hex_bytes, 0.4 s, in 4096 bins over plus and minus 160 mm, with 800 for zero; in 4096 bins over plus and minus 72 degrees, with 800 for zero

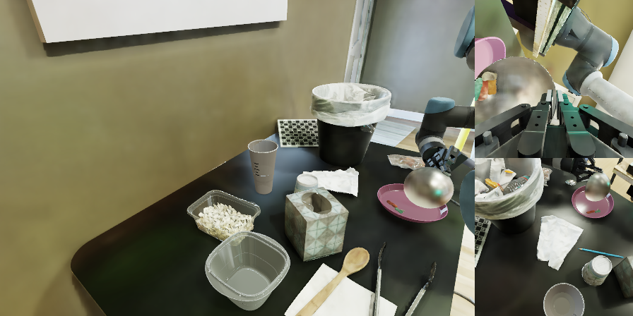R 582 430 676, -40 -3 -92, 45 -88 -16, 6. Camera 553, -2 47 88, 100 4 0

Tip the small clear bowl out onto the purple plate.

7407A36A5800800800FFF
